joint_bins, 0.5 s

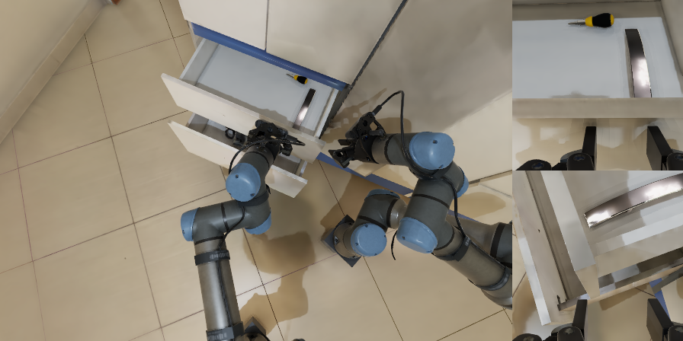R joints -75 -45 -112 -83 84 12, 309 -389 502, 50 2 -86, 1 -100 -2, 42. L joints -122 -104 -82 -41 62 26, 478 -296 500, 26 -72 -65, -94 -34 0, 35. Camera 293 -14 1269, 18 -19 -97, -71 -70 0

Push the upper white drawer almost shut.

128 128 128 128 128 128 121 122 115 145 126 132 123 81
